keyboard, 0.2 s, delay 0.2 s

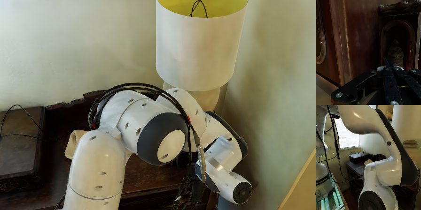R 172 976 672, -22 65 72, -10 -75 65, 0. Camera 1018, 0 68 73, 100 0 0

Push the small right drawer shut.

-
